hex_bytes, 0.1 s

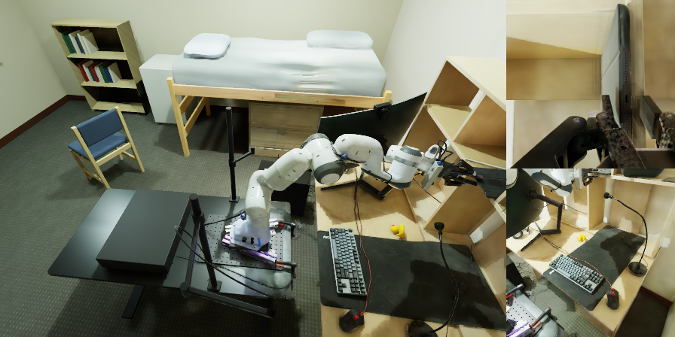R 924 739 731, 84 0 -54, 1 100 1, 32. Camera 1233, 0 68 74, 100 0 0

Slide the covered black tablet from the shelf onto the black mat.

7FF800816800800800A24
